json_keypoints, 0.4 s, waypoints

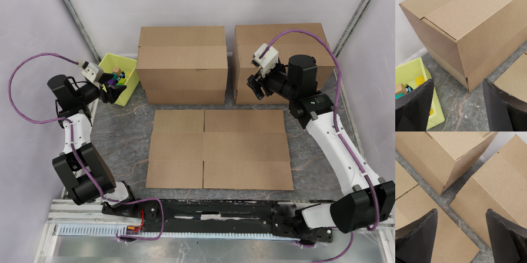R 392 -93 323, 69 65 -32, 72 -62 31, 61. L 381 380 258, 82 -56 -10, -57 -81 -16, 60. Camera -166 -6 977, 46 10 -88, 13 -99 -4
{"right": {"points": [308.9, -171.3, 361.9, 362.6, -68.6, 310.9, 420.8, -118.3, 335.9]}, "left": {"points": [282.2, 448.0, 270.0, 358.0, 348.4, 252.2, 403.4, 412.5, 264.6]}}

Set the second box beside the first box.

{"done": true}
